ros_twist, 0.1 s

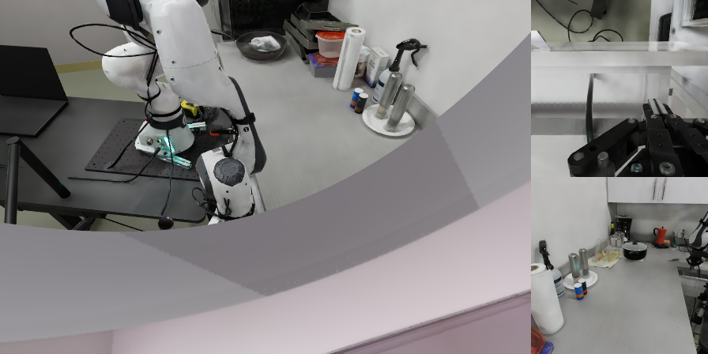R 322 -376 13, 1 0 -100, 94 35 1, 2. Camera 440 -747 795, -7 63 -77, 99 11 0

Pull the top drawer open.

twist: {linear: {x: 0.005, y: 0.002, z: -0.003}, angular: {x: 0.00, y: 0.00, z: 0.00}}
gripper: {position: 0.002}
